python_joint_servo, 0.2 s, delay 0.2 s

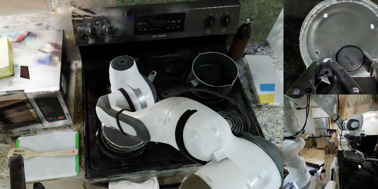R joints 10 4 12 -123 -1 128 13, 515 199 114, 0 0 -100, -18 98 0, 52. Camera -20 233 1068, 55 -10 -83, -16 -99 1
arm.servo_j([0.171, 0.068, 0.202, -2.155, -0.019, 2.242, 0.229])
arm.gripper.move(0.052)

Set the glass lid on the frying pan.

arm.servo_j([0.171, 0.072, 0.200, -2.152, -0.020, 2.242, 0.228])
arm.gripper.move(0.076)
